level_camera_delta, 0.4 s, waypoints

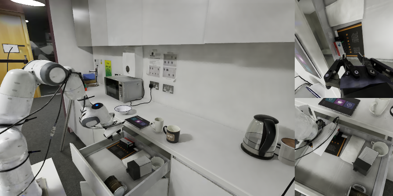R -229 641 979, 25 91 34, -77 40 -50, 49. Camera 578, 1 30 95, 100 -2 0

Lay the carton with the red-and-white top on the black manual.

R501534521493487488499
